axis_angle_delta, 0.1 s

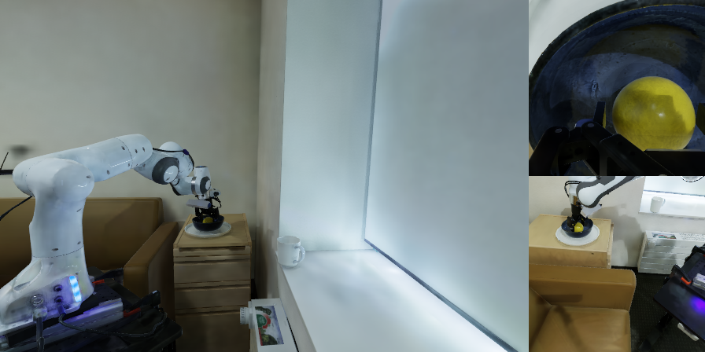R 772 295 239, 19 7 -98, -27 96 2, 84. Camera -205 -846 709, 79 60 -13, 60 -80 1

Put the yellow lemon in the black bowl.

position: -0.8 -0.3 3.0; rotation: -0.07 1.00 -0.03 0.8; gripper: 8.4
